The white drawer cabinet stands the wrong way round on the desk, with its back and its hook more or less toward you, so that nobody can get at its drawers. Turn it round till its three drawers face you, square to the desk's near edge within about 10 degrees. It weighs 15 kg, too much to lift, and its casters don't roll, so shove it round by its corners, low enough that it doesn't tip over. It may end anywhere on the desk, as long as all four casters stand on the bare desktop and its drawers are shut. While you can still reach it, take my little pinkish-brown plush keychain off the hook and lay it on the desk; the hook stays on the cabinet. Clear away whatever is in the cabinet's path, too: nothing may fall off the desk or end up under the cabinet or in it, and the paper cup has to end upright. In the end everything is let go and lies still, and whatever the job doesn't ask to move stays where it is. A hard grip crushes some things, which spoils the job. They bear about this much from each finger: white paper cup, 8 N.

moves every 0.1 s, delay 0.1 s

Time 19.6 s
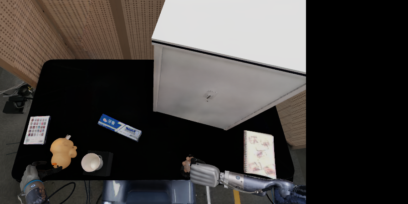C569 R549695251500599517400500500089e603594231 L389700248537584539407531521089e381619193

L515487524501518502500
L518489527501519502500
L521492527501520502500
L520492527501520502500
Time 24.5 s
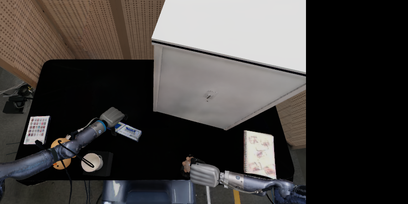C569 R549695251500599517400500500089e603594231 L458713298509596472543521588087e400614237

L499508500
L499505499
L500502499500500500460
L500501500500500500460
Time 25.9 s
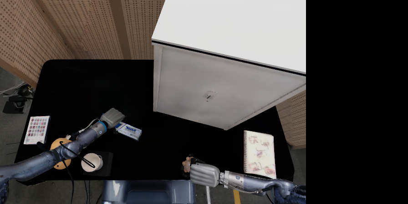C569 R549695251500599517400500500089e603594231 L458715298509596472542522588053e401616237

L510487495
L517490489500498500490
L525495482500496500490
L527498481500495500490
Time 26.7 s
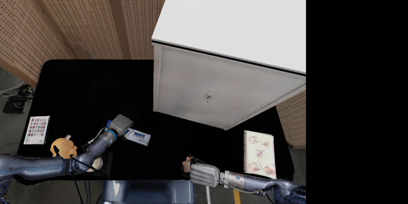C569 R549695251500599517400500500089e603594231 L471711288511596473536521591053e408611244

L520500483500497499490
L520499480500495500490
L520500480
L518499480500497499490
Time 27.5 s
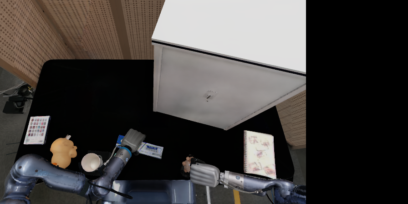C569 R549695251500599517400500500089e603594231 L485711272513595473528522593053e420620245

L516499481e518510498
L512499487500498500490
L508502491
L508504492
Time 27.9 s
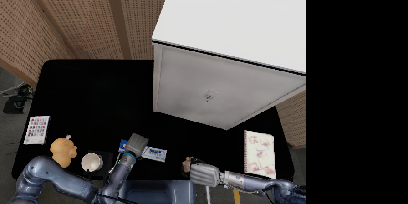C569 R549695251500599517400500500089e603594231 L490711267514596474526522594053e425623244

L506504494500499499490
L505503495
L503502497
L502504499
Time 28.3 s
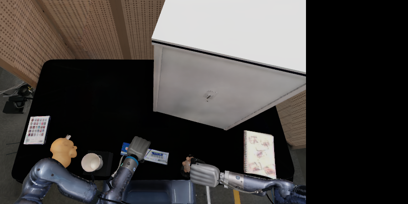C569 R549695251500599517400500500089e603594231 L492712264514595474525522594053e427625243

L501506501e507500501
L501507499e507500501
L501504499501500500533
L502501499500500500533
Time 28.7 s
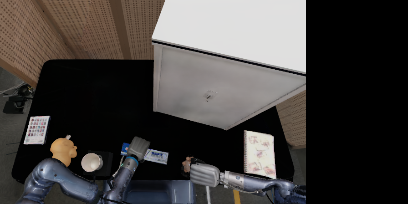C569 R549695251500599517400500500089e603594231 L491715264514596474524522595054e429626243

L502500499500500500520
L501500500500500500505
hold
hold
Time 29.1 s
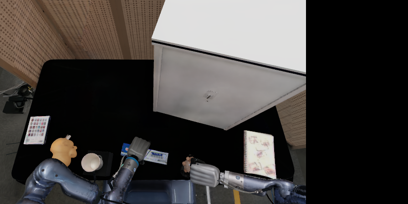C569 R549695251500599517400500500089e603594231 L492715264514596474524522595074e429626243

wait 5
R503493503498504504500 L500487500500500500518
R506486506495508508500 L500474500500500500518
R510480509494510511500 L501464505501500499510
R512477510493511513500 L500460507502500499500
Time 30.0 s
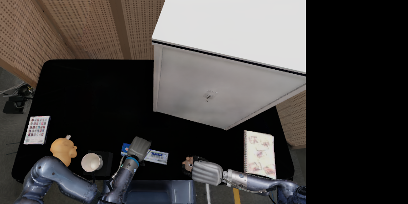C569 R550691252493599511401492508089e604593230 L493708264515596474525522594088e428623245

R512478509494510512500 L504464515505500496500
R510481507495509510500 L507471522507500494500
R508484506495508509500 L507474524508500494500
R509483506496507509500 L509474523509501493500
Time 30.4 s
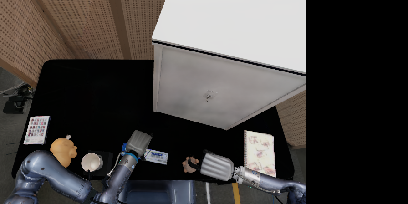C569 R554682256477597502406477524089e606594227 L495693272521596483527511596088e426617248

R509482506496507509500 L510474523510501492500
R509482506496507510500 L509474523510501493500
R506489504498504506500 L504485513505500496500
R507486505497506508500 L505479516508500494500
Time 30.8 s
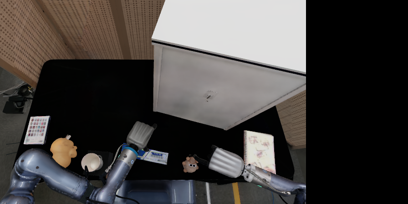C569 R557676258466594499411469533089e608594224 L499685279529595493528498596088e424615248

R510478506493509513500 L509468522513500491500
R514473508494510515500 L509460525517499490500
R514473507495510515500 L509460521516499490500
R514473506494509516500 L509460516516500489500
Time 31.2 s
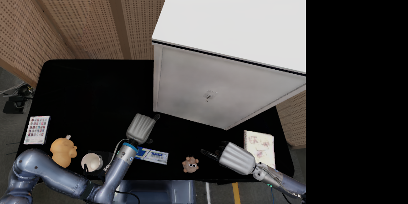C569 R562667260450586495422458547089e609595221 L503671287541591511526477594088e423615248

R515473506494509516500 L508460514516500489500
R516473506495509516500 L506461511516499489500
R516473505495509516500 L506460510515498489500
R517473506495508517500 L506460508515498489500
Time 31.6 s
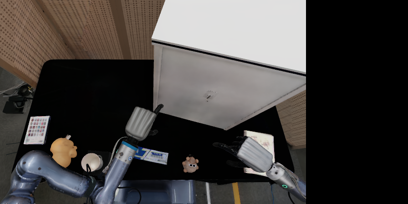C569 R568656262431572495441447560089e611597217 L506654293554578531520452585088e424617247

R517473506495508517500 L505459507516499489500
R518474505496508516500 L506458507516499489500
R519474504496507517500 L505458508516499489500
R519474505496507517500e503507482 L506455511516499489500
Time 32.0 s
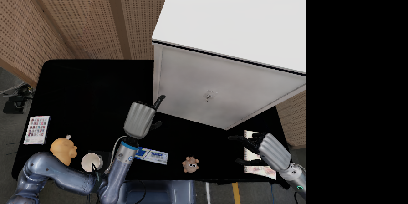C569 R574645264415552497462441571089e612599212 L508637297564560548509432573088e427619247

R519475505496507517500e503506482 L506454515516498489500
R521475505497506518500 L506457515514498490500
R521475506497506518500 L505462515513499491500
R520476506497505518500 L502478509507499495500
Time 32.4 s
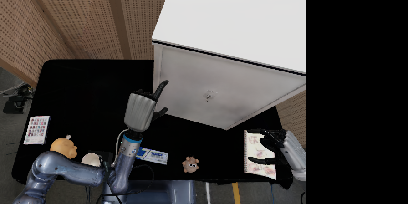C569 R582634267404527501484439578090e613601207 L511620303570538560497417556088e432619247

R521476507497505518500 L500494502
R521477509498505518500
R521477509498504518500 Le503495503
R520478512498502518500 Le503494503
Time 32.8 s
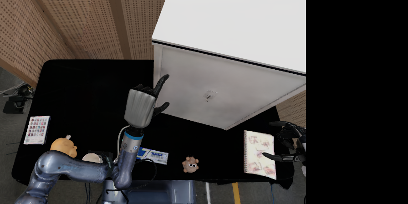C569 R591623270400501506505442581090e613603205 L511616304571534562494415553088e434619248

R519478515498502519500e499505497
R516479518498501519500e499504500
R515479519498499519500
R510479524498497518500
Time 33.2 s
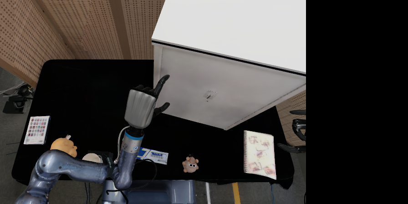C569 R598614276404473507521449584090e612604205 L511616304571534562494415553088e435618248

R506479527499496517500
R502487519499498511500
R501490516499498509500
R502488516499497510500
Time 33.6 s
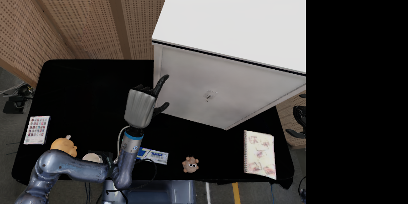C569 R600607284411454504527457586090e611604210 L511616304571534562494415553088e435618249

R501489515500497508500 Le503495503
R495495509500499503500 L502500506e505494503
R490499505 L503500510
R490499503 L502500510
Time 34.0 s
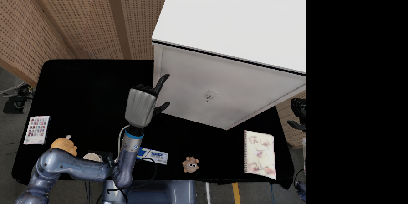C569 R599604289415447503528460587090e611603212 L512616305571534562494415553088e436617249

R492500502 L501500508
R493500502 L501500508
R495500501 L500501507
R495500501500498500500 L499501506
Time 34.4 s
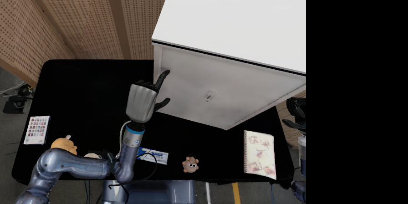C569 R596604290415447503528460587090e611602212 L512616308571534562494415553089e437616249

R493500501 L498502508499498501500
R492501501 L497502510499498502500
R492501501 L497502509
R493501501 L498502509
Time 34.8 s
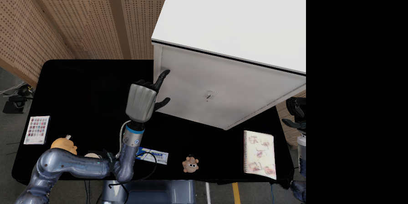C569 R596604290416446503528460587090e611602213 L512616308571534562494415553088e437616249

R494501500 L499502507
R494501500 L499502507
R494501500 L498502507
R494501500 L499502507
R494501500 L499502507
R494501500 L499502507
R494501500 L499502507
R494501500 L499502507
R494501500 L498502507
R494501500 L498502507
R494501500 L499502507
R492499500 L497501508499498501500
R491497499501497499500 L495500508
R490496499502496499500 L493500509500497500500
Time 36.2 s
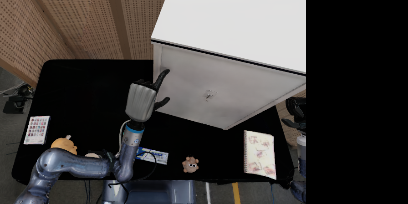C569 R596604290416447503529460587090e611602213 L511616309571534562495415553088e436616249

R490495498503496500500 L492499508500497500500
R489495497503496500500 L491499508
R488495497502496500500 L491499508
R486495496502495500500 L489499509500497500500
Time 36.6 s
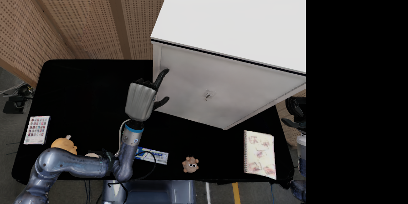C569 R596603290416446502528459587090e611602213 L511616309571534562495415553089e436616250

R485495495502495499500 L488499510500497500500
R484496494503495499500 L488499510500497500500
R483496494503495499500 L487499510500496500500
R482496493503494500500 L486499510500496500500
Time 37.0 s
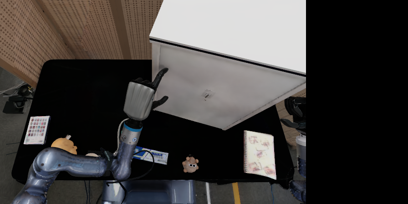C569 R595603290416446502528459587090e611601213 L510616310571534561495415553089e435615250

R481496492502494500500 L485499511501496500500
R500500500500500500500 L500500500500500500500
R500500500 L500500500
R503500502
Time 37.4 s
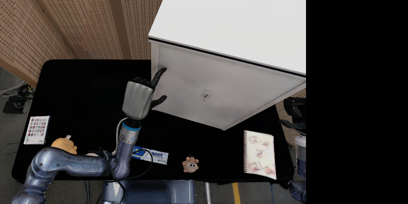C569 R594603289416446502528459587090e611601213 L509616310571534562496415552089e434615250

R503499501
R501500501
hold
hold
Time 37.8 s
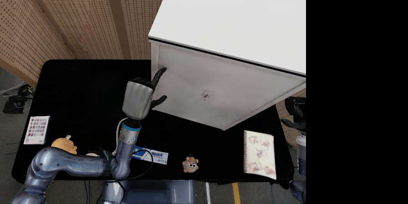C569 R595603290416446502528459587090e611601213 L509616310571535562496415553089e434615250

R499502500
R498504500500499500500
R495502500500498500500 L497500503
R493498499501497500500 L495499505500498500500
R492497498502497500500 L494499506
R490496498502496499500 L492499508
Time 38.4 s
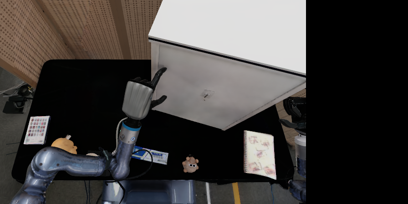C569 R594604290416446501527459587090e611602213 L509616310571535562496415553089e434615250

R489495497502496499500 L491499508500497500500
R488495497502496499500 L490499509500496500500
R487496496502496500500 L490499509500496500500
R486496496502496500500 L489499509500496500500
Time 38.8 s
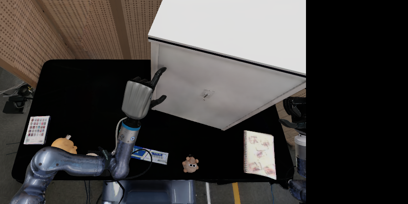C569 R594604290416446501527459587090e611602213 L509616310571535562496415552089e434615250

R485496495502495499500 L488499510501497500500
R485496495502495499500 L487499510501497500500
R485497494502495499500 L487499510501496501500
R484497494502494499500 L487499510500496501500
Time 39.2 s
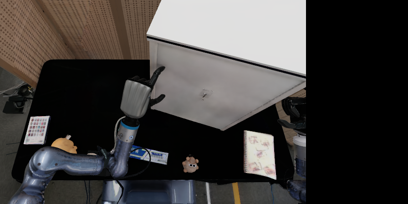C569 R593603289416446500527459587090e611601213 L508616311571534562496415552089e433615250

R484497494502494499500 L487499509500496501500
R483497493502494499500 L486499510500496500500
R482497493502495500500 L487499510500496500500
R482497493502495499500 L487499509500497500500
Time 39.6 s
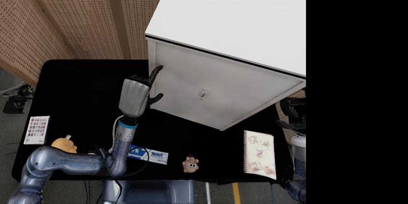C569 R591603289416445499526459587091e611601213 L506616312570535562497415552089e432614250

R484497493502494499500 L488500509501497500500
R485497494502494499500 L489500508501497501500
R483497493502494499500 L489499508500497501500
R482497493502494500500 L487499508500497500500
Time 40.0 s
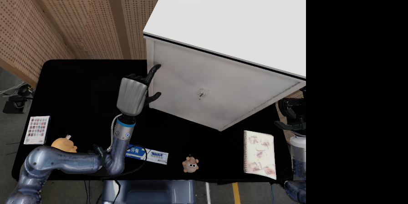C569 R590603288416445498525459587091e611601213 L504616313569535563497414551089e430614250

R482498493502494500500 L488500508500497500500
R482498493503494499500 L489500508500497500500
R482497493503494499500 L489500508500497501500
R481497493502494499500 L489500508500497501500
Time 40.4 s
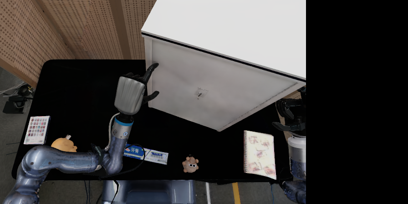C569 R588603288416445497525458587092e611601213 L503616314569536563497414551089e429613250

R481497493502494500500 L489500508
R483498493502494500500 L490500507
R484498494502495499500 L492500506
R483498493502494499500 L491500506501498501500
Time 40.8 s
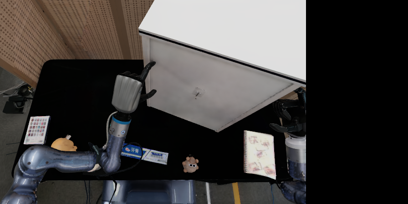C569 R586603287417445496523458587092e611601214 L501616315568536564497414551089e428612250

R482498493502494500500 L491500506
R482498493502494500500 L491500506
R481498493502494500500 L491500506
R481498493502494499500 L492500506500498501500
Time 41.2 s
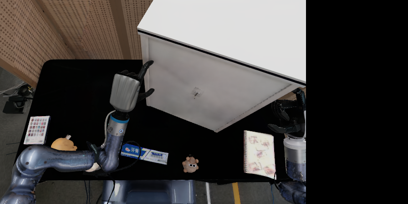C569 R585604286417444495523457587092e611601214 L499616316568536564498414550089e427612250

R480498493502493499500 L492500506
R481498493501493500500 L493500505
R481498493501494500500 L493500505
R481498493502494499500 L494501505500499501500
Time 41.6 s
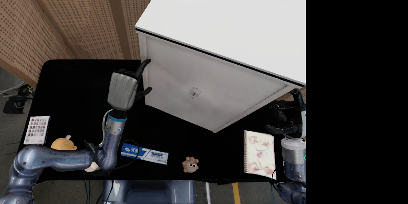C569 R583604285418444494522457588092e611601214 L497616317567536565498414550089e426611250

R482498494502494499500 L494501504
R482498494502494499500 L495500504501499502500
R481498494501494499500 L494500505
R480498494501494500500 L494501504
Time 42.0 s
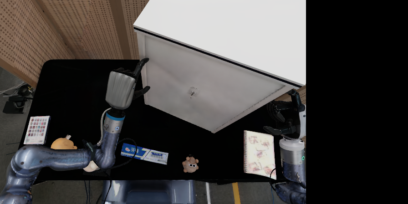C569 R582604285417444493522457588092e611601214 L495616318566537565499413550089e425611251

R500500500500500500500 L500500500500500500500
R500500500
R503500502
R503500501
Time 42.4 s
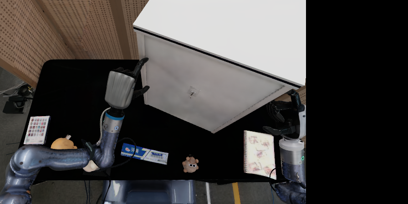C569 R581604285417444493522457588092e611601214 L495616319566537566499413550089e424610251

hold
hold
hold
R500501500
R500502500
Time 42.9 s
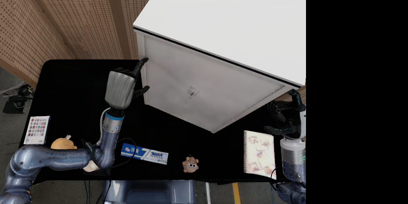C569 R582604285417444493522457588092e611601214 L495616318566537566499413550089e424611250

R497501499500499501500 L498500502
R495499499500498500500 L496500503500499500500
R494498498501497500500 L495501505
R493497498501497500500 L494501506500498501500
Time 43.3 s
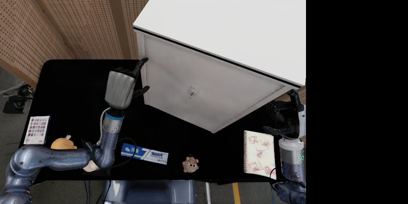C569 R581604285418444492521457588092e610602214 L495616318566537565499413550089e424611250

R492497498501497500500 L493501507
R490497497501497500500 L492501507
R489497497502497499500 L490501508
R488497497502497499500 L489501509500497501500
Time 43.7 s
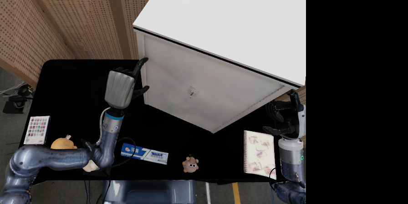C569 R581604285418443492521457588092e610602214 L495616319566537565499413550089e424610250

R487497496501496499500 L489501509500497502500
R486497496501496500500 L488501509499497502500
R485498495501496500500 L487501510499497502500
R484498495501495500500 L488501510
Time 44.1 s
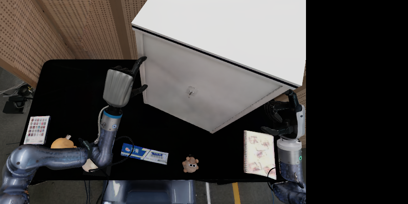C569 R580604284418443492521457588092e611601214 L493616320565538565501413550089e423610251

R484498495501495500500 L488501509
R484498495501495499500 L488501509
R483498494501495499500 L487501510
R483498494501495499500 L488501509500498502500
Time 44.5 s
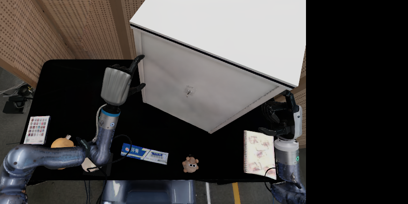C569 R578603284419442491521457588093e610601214 L491616321565539565501414550089e421609251

R483498495501495500500 L488501509500498502500
R483499495501495500500 L488501509500497502500
R483499495501495499500 L488501509500497502500
R483499495501495499500 L488501508
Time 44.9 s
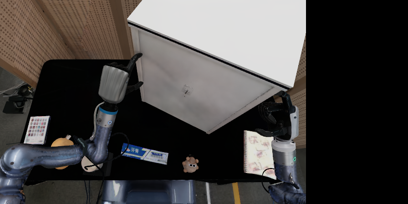C569 R575603283419442490520457588093e610601215 L490616323564540566502413550089e420608251

R483499495500495500500 L488501508
R483499495500495500500 L488501508
R483499495501495499500 L488501508499498502500
R483499495501496499500 L488501508499498502500
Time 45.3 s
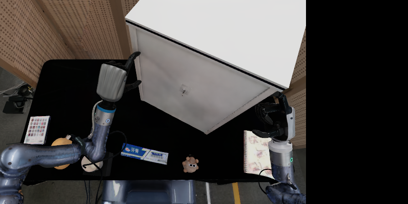C569 R573603282420441490519457588093e610601215 L488616324564540566503414550089e419607250

R483499496501496500500 L488501509
R484499496500495500500 L489501508
R484499496500495500500 L488501508500497502500
R483499496500496499500 L488501508500497502500
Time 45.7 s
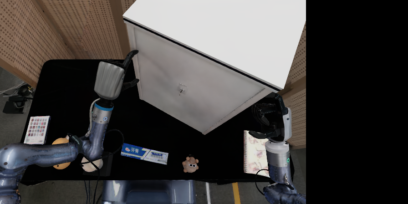C569 R570603281420441489519458589093e610601215 L486616325563541565504414551089e418606250

R483499496501496499500 L488501508
R483499496501495499500 L489501508
R483499496500495500500 L489501508499498501500
R483499496500495500500 L488501508
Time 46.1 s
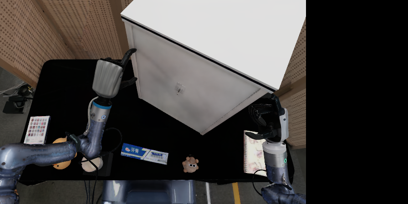C569 R567603281420441488518457589092e610601215 L484616327562542566505414551089e417605250

R484500497500496500500 L489501508499498502500
R484500497500496499500 L489501508500498502500
R484500497500496500500 L489501508
R485500498500496500500 L490501507499498502500
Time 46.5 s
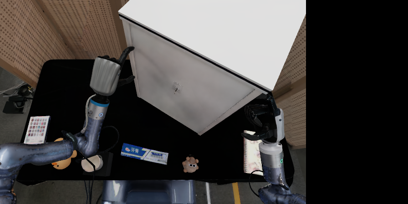C569 R565603280421441487517458589092e610601216 L483616328562543566506414551090e416604250

R485500498500496500500 L490501507
R485500498500496499500 L490501508
R484500498500496499500 L490502508
R484500498500496500500 L490502508500498502500
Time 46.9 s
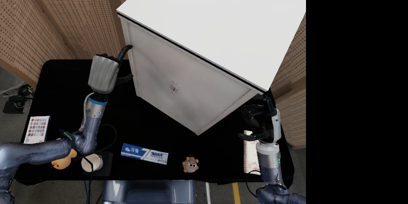C569 R562603280421440486516458589092e610602216 L481616330561544565507415552090e415603250

R485500498500497500500 L490501507500498502500
R485500498500497500500 L490501507
R485500498499496500500 L491501507499498502500
R485500498499496500500 L490501507
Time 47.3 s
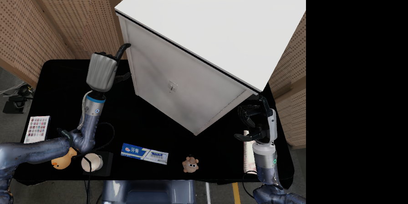C569 R560603279422439486516458589092e609602217 L479616331560545566508415552090e414602250

R485500498500497499500 L491501507
R486500499500497499500 L492502506
R488501499500497499500 L493502505
R491501499500497499500 L494502504
